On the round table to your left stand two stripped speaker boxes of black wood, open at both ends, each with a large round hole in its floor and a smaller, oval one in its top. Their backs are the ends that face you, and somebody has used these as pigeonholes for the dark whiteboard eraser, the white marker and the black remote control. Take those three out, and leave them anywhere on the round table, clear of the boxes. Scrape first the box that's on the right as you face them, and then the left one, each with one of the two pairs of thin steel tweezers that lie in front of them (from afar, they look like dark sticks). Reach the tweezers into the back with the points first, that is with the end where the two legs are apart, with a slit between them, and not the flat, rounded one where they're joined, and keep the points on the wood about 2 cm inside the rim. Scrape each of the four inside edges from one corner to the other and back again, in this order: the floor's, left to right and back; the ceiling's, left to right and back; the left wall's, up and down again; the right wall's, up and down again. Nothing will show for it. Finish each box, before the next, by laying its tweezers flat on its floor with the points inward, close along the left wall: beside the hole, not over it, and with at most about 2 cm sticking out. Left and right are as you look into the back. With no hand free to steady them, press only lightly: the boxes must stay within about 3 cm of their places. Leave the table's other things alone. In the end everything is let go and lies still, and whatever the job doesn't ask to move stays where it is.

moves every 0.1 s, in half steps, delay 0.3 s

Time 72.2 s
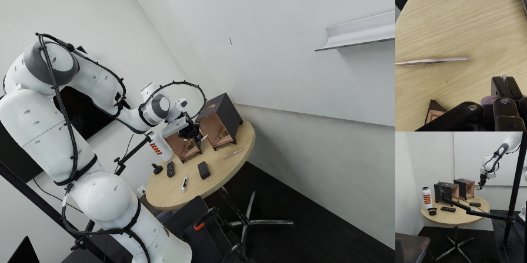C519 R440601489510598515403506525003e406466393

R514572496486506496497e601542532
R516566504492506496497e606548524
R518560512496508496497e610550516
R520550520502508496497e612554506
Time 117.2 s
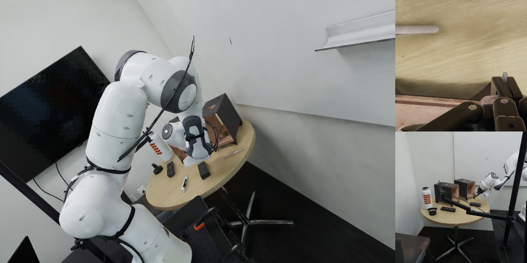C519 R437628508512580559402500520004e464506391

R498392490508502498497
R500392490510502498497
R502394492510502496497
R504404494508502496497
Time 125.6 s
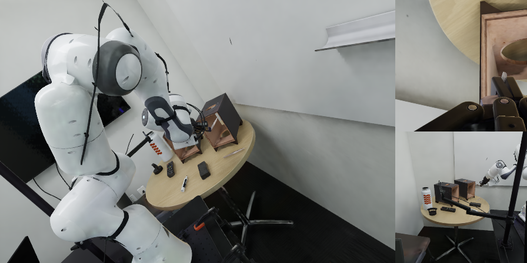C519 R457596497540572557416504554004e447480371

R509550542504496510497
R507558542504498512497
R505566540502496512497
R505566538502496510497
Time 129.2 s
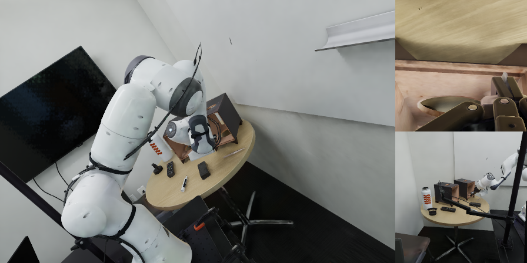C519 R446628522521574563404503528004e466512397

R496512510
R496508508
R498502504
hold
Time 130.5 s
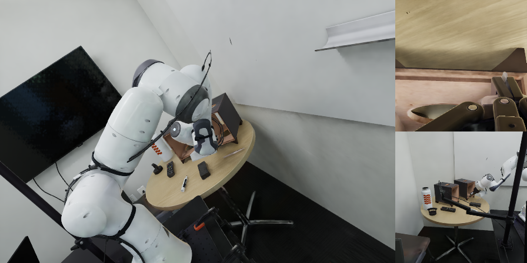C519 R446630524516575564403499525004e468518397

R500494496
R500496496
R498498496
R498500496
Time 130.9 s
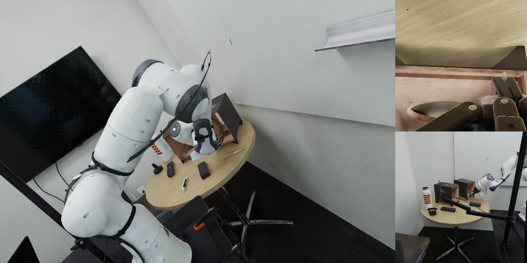C519 R446630525517575565403500525004e467517397

hold
hold
hold
hold
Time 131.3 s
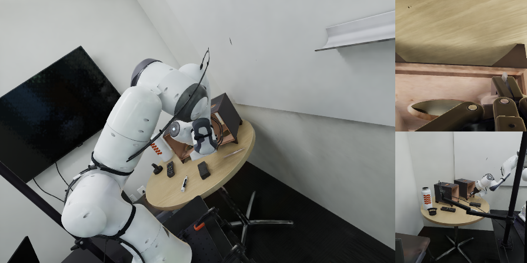C519 R446629524517575565403500525004e467517397

hold
R502506506
R500510514500498500497
R500514518
R498516524
R498520528
R500522526
R500524526498498502497
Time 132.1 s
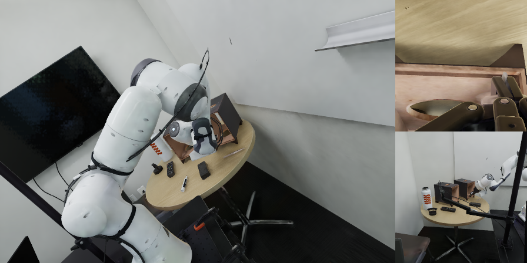C519 R445629525517574565403500525004e467516397

R500528526
R500528524498498502497
R500526520
R498526514
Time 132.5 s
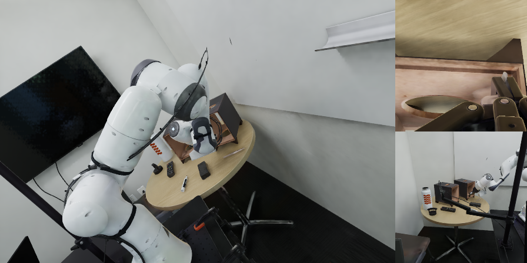C519 R445629527517574565403501525004e466517399

R500526512
R500526510
R500526510
R498522510
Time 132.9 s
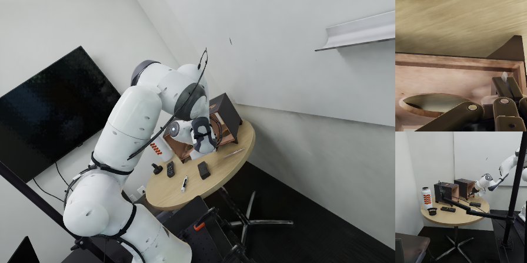C519 R445630528518574565403502524004e466517401

R496516508
R496508504
hold
hold
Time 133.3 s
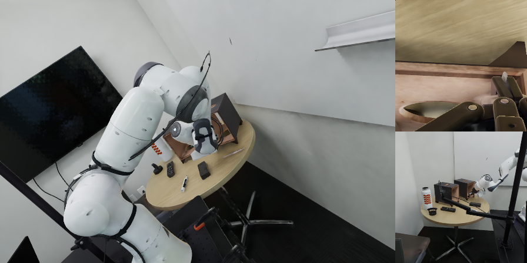C519 R446632529517574565403501525004e466519401

R500496498
R500496498
R500496498
R500496498
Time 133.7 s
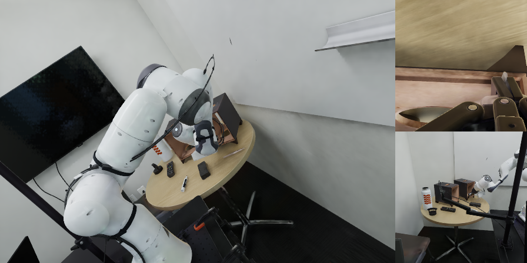C519 R445633530516575564403500524004e467521402

R500496498
R500496498
R500496498
R500496498
R500496498
R500496498
R500496498
R500496498
R500496498
R500496498
R500496498
R500496498500500500514
R500498498500500500508
R500498498500500500506
hold
R498498486
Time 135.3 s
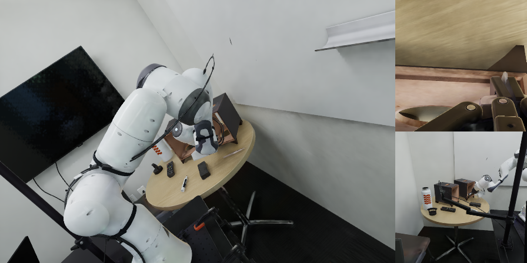C519 R445633530516575565403500524005e467521402

R496494474
R495478446
R499460424
R507452414500516500500
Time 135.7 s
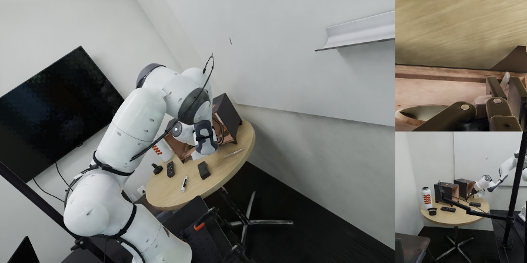C519 R444633529515575565403500523011e467520401

R513448410500530500500
R517462430500546500500
R515478450498554500500
R514490470498558500505
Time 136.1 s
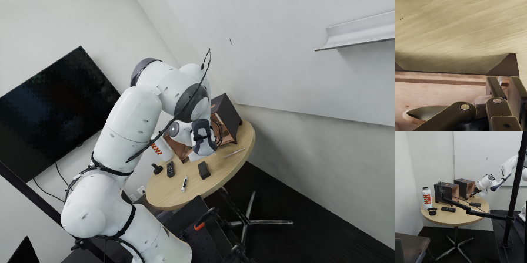C519 R444629520515576564403498525011e468515395

R512494484498558500505
R514494490500560500506
R514496496500560500500
R516494498502560500500
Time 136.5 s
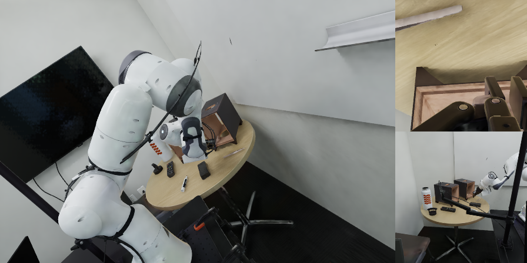C519 R445626512527577557411498545013e467509390

R516494500502560500500
R516494500502560502500
R516494502502560502500
R518494506504560502505
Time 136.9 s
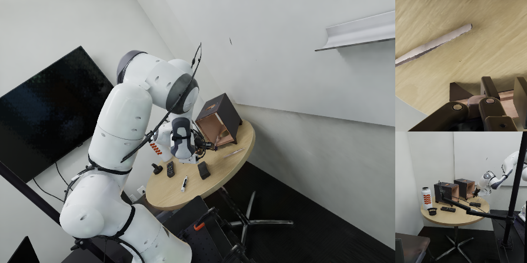C519 R447628508542580543429499571019e464508394

R516496508504560502505
R516500510504560502505
R514504510502560502500
R510510508502560504500
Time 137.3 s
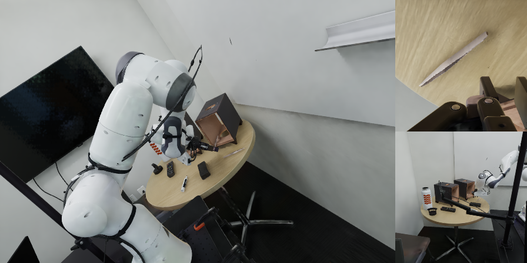C519 R448628505551581528452500588023e462508400

R508516508502560506500
R506524506500560508500
R506532506500558508500
R502542508500546508505
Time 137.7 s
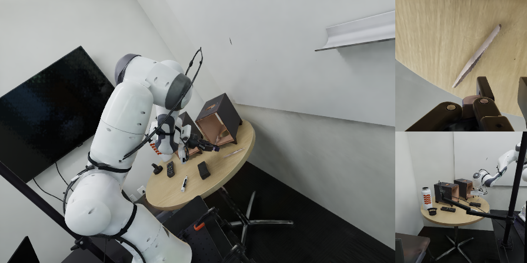C519 R450627503557581515475500597025e460508405

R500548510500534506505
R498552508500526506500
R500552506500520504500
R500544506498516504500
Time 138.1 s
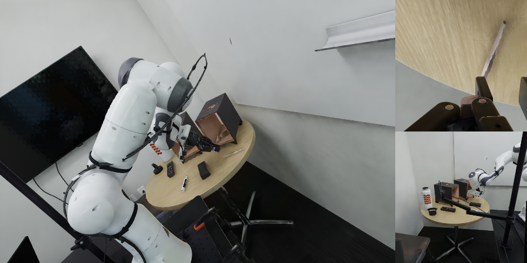C519 R452627502558582500500500600027e458511410

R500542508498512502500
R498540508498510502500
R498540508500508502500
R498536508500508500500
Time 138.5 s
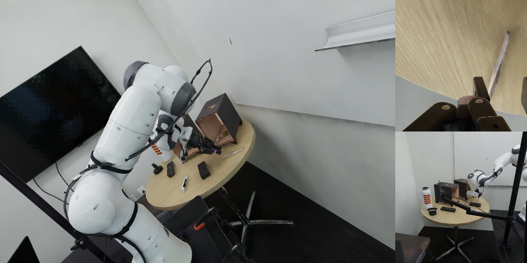C519 R452631502556583495509500600031e459515412

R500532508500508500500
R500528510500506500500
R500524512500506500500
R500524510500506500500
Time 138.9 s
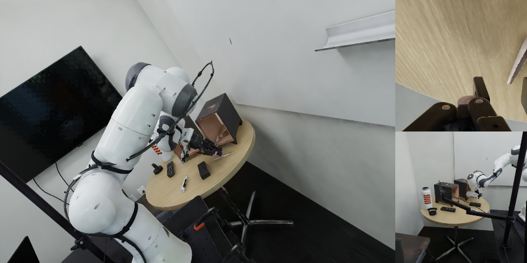C519 R451634502556583494510500600031e459516413

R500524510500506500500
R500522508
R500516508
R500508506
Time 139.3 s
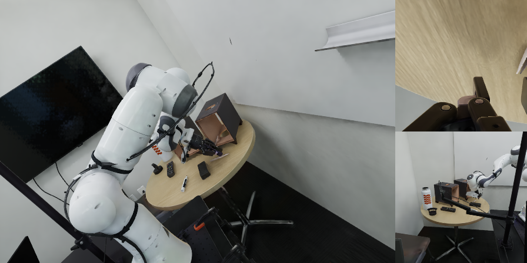C519 R451634502556583494511501599031e459517414

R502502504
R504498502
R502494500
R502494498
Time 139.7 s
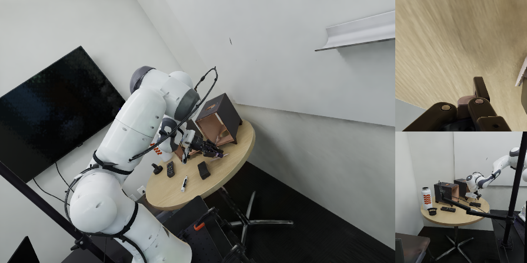C519 R451637503555583492513501599031e459520415

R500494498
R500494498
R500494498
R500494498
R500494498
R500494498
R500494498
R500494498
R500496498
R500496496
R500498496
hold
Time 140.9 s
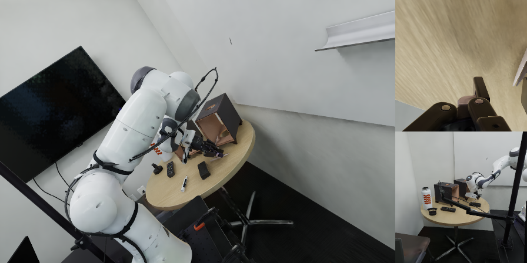C519 R451637504555583492513501599031e459520415

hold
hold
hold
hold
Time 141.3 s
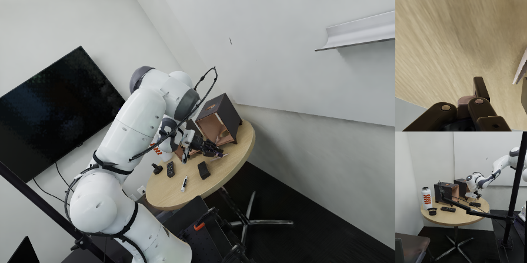C519 R451637503556583493512501599031e458520415

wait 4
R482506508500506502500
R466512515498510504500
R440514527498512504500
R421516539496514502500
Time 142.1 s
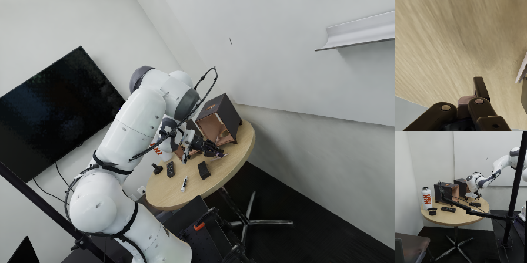C519 R451637503556583492513500599031e458520415

R413518545494514502500
R411520545494512502500
R419522537494510504500
R428524525494510504500
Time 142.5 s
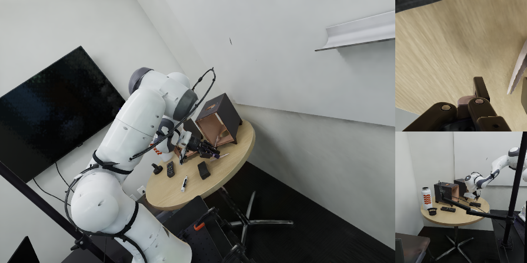C519 R445637506555583492516499599031e456520419

R440524517494510504500
R446524511492508504500
R446522509492508506500
R444522509492506506500
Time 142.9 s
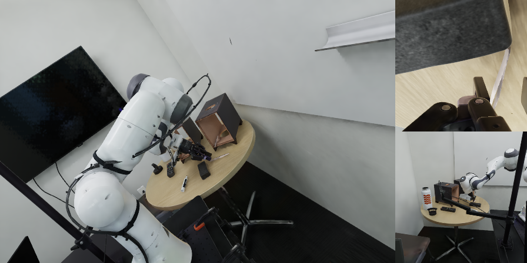C519 R434637511556582491518498598031e450523427

R450520507494506504500
R456520507494506504500
R486508498494500504500
R512496494496496504500
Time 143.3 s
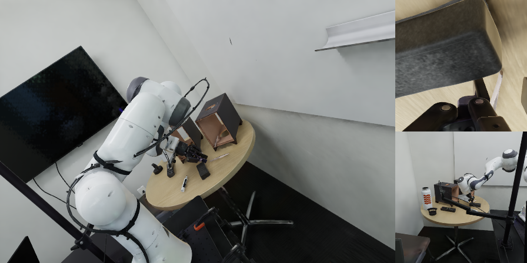C519 R426637513555583490519499598031e446525430

R528496492496496504500
R532496490496496502500
R530498492496496502500
R524500496496494502500
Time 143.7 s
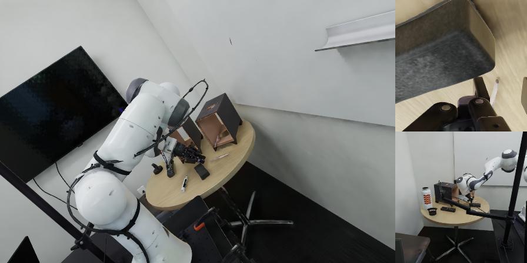C519 R424637513555583491519498598031e445525431

R520500498496494502500
R518502502496494500500
R518504502496494500500
R512504504496494500500
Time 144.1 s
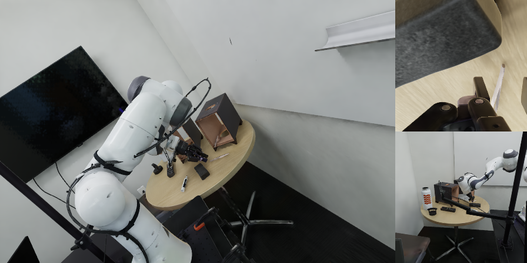C519 R428636512555583490521499598031e448525429

R510504504496494500500
R506504504496494500500
R506504504496494500500
R506504504496494500500
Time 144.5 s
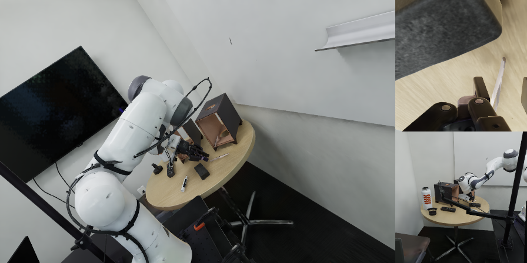C519 R430636512555583489521499598031e449525428

R506504504496494500500
R506504502
R506504502
R504504502
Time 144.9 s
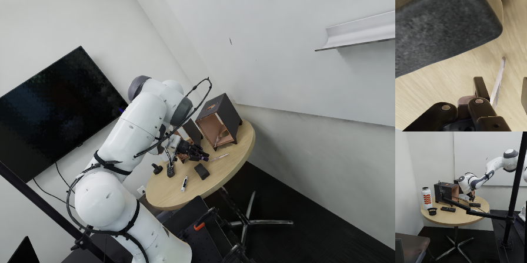C519 R430636512555583489520499598031e449525428

R502502504
R500502504
R498502504
R496502502
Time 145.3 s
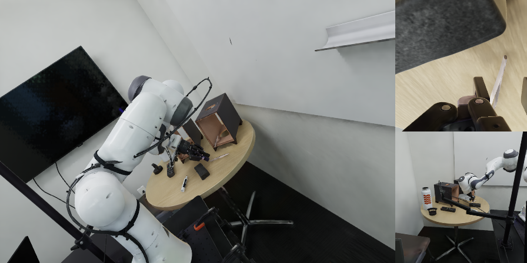C519 R431637512555583489518501598031e449525428

hold
hold
R498506504502502500494
R496512506502502500494
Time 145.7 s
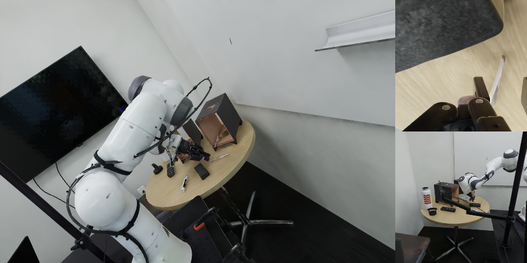C519 R431637512555583489518501598031e449525428

R496516508
R496518510504504500500
R494520512
R494520510504506502500
R494524506504506502500
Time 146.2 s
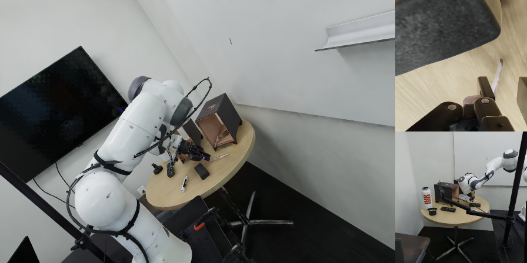C519 R431638513555583490518500598024e448525429

R494528504502506502500
R492530502502506502500
R490534500502506502500
R488534500502506502500
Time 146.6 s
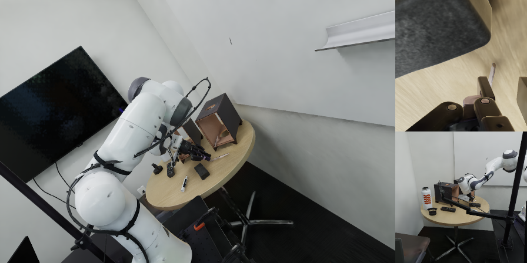C519 R432639514555583491517499598024e448525429

R488534500502506504500
R490534500502506504500
R490534500504506502500
R490534500502506502500
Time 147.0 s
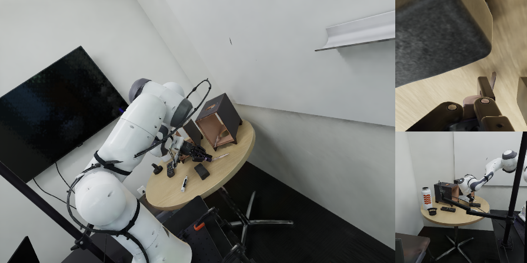C519 R432641514556583491517500599024e447526430

R488540498502506504500
R500500500500500500500
R500500500
hold
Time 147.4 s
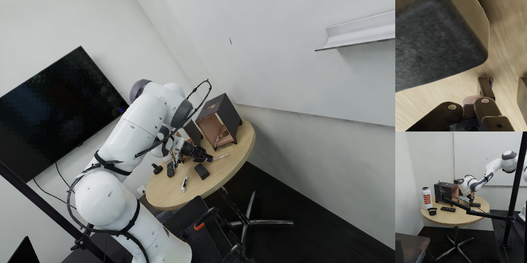C519 R432642515556582491517499599024e447527430

hold
hold
hold
R498502496500500500491
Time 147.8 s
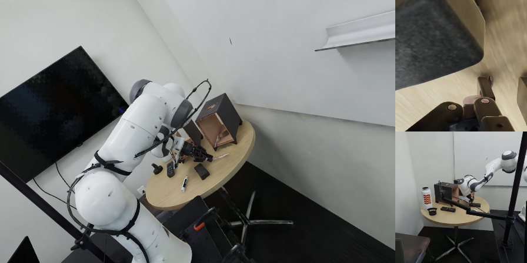C519 R433642515557582492516499599024e447527430

R498500496500500500491
R498502496500502502487
R496504494498502502493
R496506494498502502492
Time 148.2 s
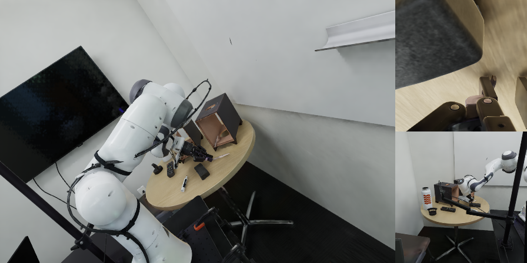C519 R433642515557582492516498599022e447527430

R496510494
R496510496498502502492
R496510496
R496510496
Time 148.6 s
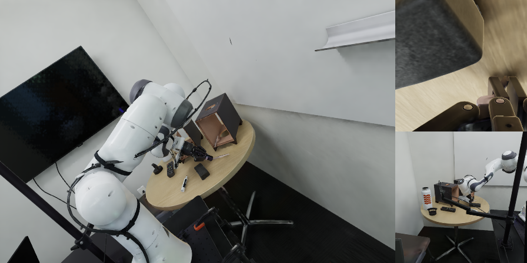C519 R433642515557582492516498599006e447527430

R496510496
R496494496
R494480496
R490450498500498502497
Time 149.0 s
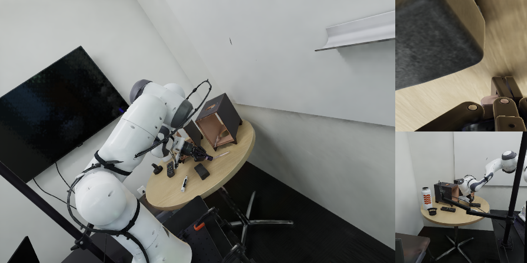C519 R433642515557582492516498599003e447527430

R486422496
R472412488498482504497
R462410479496468504497
R456426471496456504497
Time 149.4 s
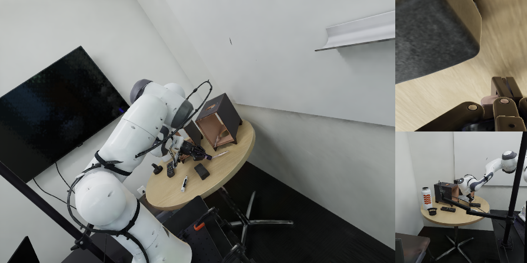C519 R432640516556582492516498599003e448527430

R453442465496450502497
R453458465498446504497
R456466469500442504497
R460470473500442504497
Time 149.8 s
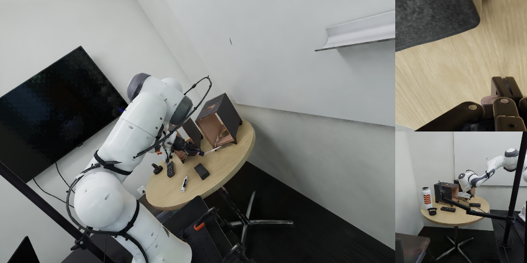C519 R425629516553585499502500600003e450522426

R460472473500442502497
R462472477500442502497
R462472481500442502497
R464474485500442500497
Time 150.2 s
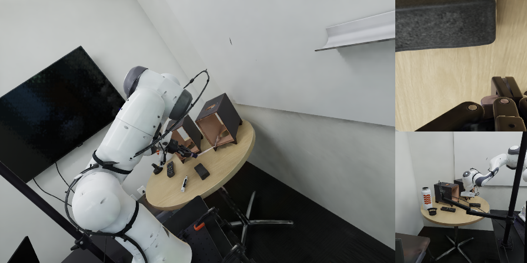C519 R418626514549587510478501597003e453518421

R468476486500442500497
R470480488500442500497
R472480490500444500497
R474482494502444498497
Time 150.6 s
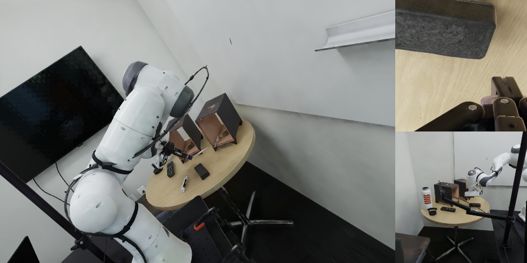C519 R410624512540589523448501585003e457515415

R474484496502444498497
R476486498502444498497
R476488498500444498497
R478490500500444498497
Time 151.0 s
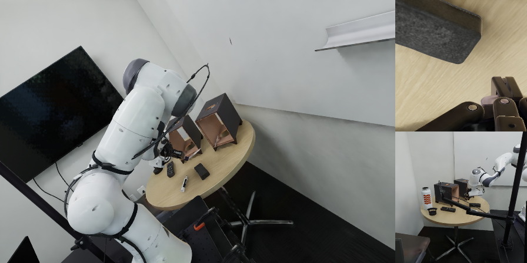C519 R405623512530590533426500567003e459514411

R480494502500444498497
R480498504500444498497
R478502504498444500497
R474504510496444500497
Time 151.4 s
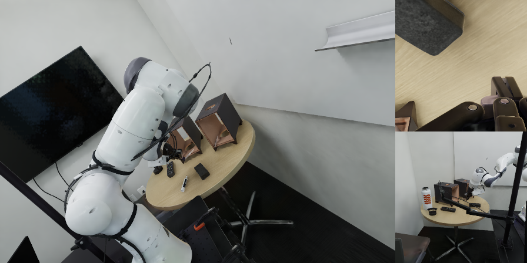C519 R400621514519590540410500544003e461514407

R472506516494444502497
R468508530486454504497
R467508541482466504497
R467508545482476504497
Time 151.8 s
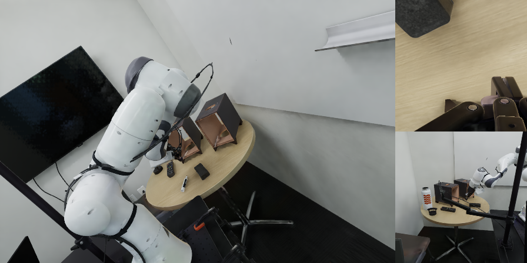C519 R397620515509590543402501520003e463515405

R465510547484484502497
R473512540486492500497
R481514534486498500497
R486512528486500500497
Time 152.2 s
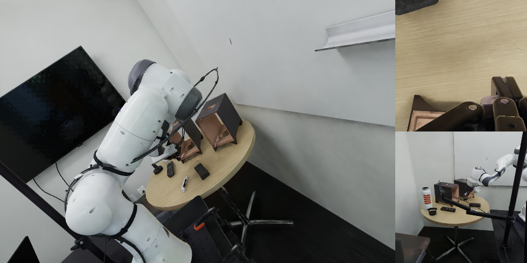C519 R393620519499593537400500498003e462517409

R490512524488500500497
R494510518490500498497
R494510518490502498497
R494510518490502498497
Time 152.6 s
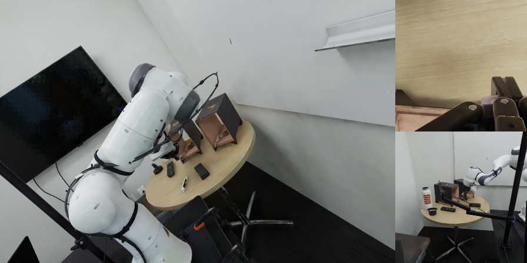C519 R390621524498595532400499495003e459519414

R494508516490502500497
R494506512492500500497
R496506508494500500497
R498506504
